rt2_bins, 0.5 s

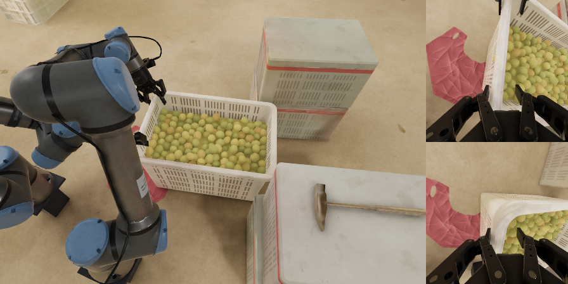R 535 29 277, -1 -47 -88, 51 -76 40, 56. L 332 -61 289, 50 -10 -86, 51 -76 39, 56. Camera 42 -585 1073, 48 32 -82, 56 -83 0

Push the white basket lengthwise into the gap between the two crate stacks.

0 128 126 129 128 128 128 91 128 125 126 126 127 128 91
